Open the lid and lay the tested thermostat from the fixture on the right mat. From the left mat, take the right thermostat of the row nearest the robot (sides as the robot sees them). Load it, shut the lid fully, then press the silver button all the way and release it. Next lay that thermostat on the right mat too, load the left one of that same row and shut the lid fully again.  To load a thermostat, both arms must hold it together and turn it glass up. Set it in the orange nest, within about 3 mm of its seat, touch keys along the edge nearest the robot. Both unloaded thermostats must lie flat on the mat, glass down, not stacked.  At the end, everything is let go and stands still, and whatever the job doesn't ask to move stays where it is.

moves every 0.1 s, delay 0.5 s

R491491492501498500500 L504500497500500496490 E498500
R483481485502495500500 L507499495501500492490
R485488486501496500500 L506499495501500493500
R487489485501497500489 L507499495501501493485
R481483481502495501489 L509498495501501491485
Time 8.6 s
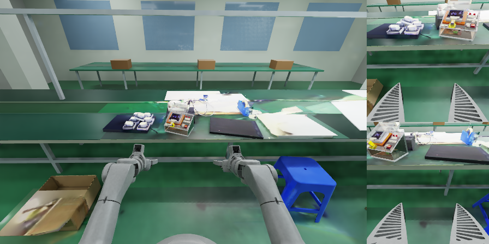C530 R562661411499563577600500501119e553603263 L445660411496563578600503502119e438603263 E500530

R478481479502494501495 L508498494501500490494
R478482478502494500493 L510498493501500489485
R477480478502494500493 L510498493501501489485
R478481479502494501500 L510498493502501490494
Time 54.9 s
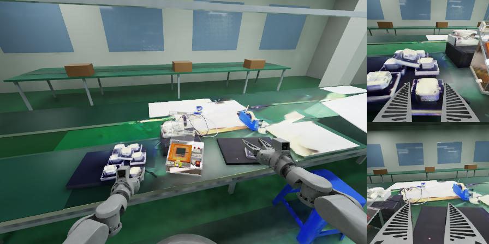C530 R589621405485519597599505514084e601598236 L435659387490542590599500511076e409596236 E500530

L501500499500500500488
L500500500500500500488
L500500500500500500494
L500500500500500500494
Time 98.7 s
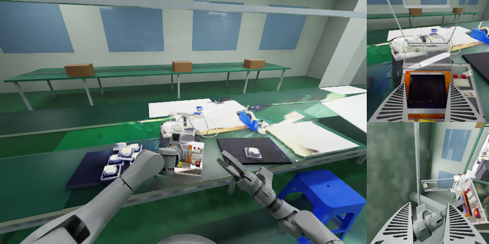C530 R542619375430464561495589546083e585604255 L496643411511557582599501486096e426593283 E500530

L499493498500500500494
L499487495500500500504
L500483493
L500484492
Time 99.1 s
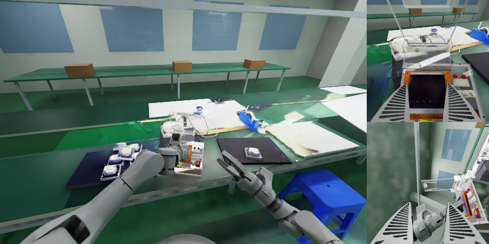C530 R542619375430464561495589546083e585604255 L496643411511557582599501486087e426593283 E500530

L500477488
L500470485500501499500e505509489
L502478489e509510489
L506485486499504492500
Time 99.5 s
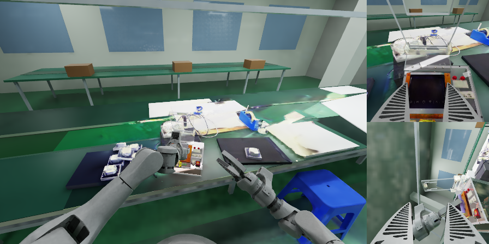C530 R542619375430464561495589546083e585604255 L496639411511557582599501486087e425593283 E500530

L505483484499506484500
L502484483500506482500
L503488483500507482500
L503489483499507482500
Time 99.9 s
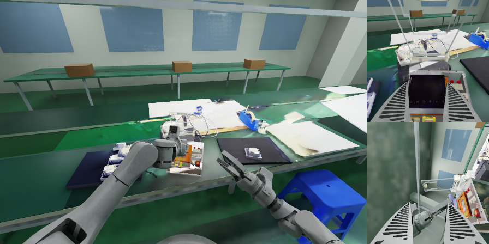C530 R542619375430464561495589546083e585604255 L494630407511557582599500486087e425594280 E500530

Re506498498 L502488483499507482500
Re506498498 L504488483500507482500
R502501501 L503489484500507482500
L502490484499507481500
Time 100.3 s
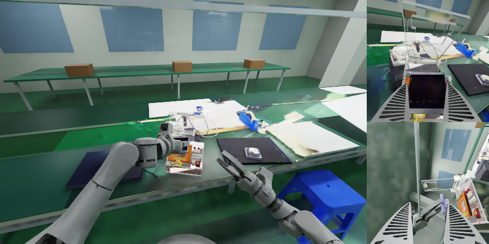C530 R542619375430464561495589546083e585604255 L496622402530552580595479478087e419596272 E500530

L501490485499506481500
L501490485499506482500
L501489485499506481500
R489493498 L501488486499507481500
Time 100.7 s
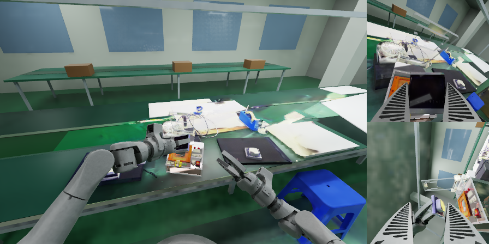C530 R542619375430464561495589546083e587604255 L498616396551541576584455469087e411595261 E500530

R478485497 L501488486499507481500
R472480493 L500488488499505483500
R470480493 L500489490499505485500
R475483493 L500490492499504488500
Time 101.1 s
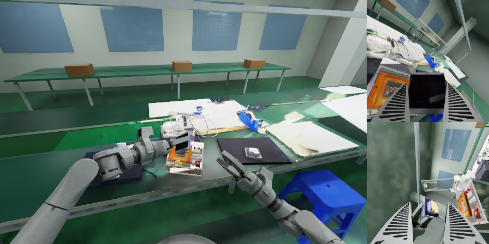C530 R542619375430464561495589546083e587604254 L499610390567525570565434461087e408594254 E500530

R476482493 L499489492500504487500
R477483494 L501487491500505486500
R479484495 L501490493500504488500
R483487496 L502489494500503490500
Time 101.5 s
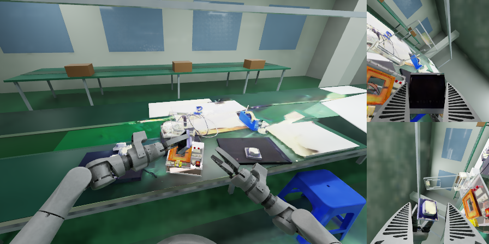C530 R533613375429465561496589546083e586605249 L500605385578507563542420457087e407594251 E500530

R487489496 L501490495500503491500
R490491497 L501491496500503492500
R491493497 L501493497500502494500
R494495497 L501494497500501496500
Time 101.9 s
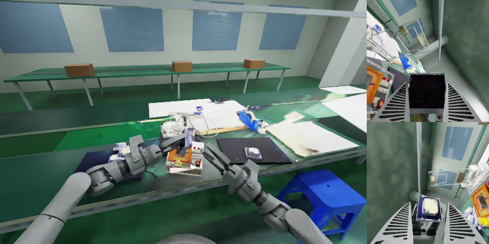C530 R522607373429465561496589546083e583606243 L499601381582493557525414455087e407594252 E500530

R495496497 L501495497500501496500
R495496497 L501495497500501496500
R495496497 L501496498500501497500
R495497498 L501495498500501497500
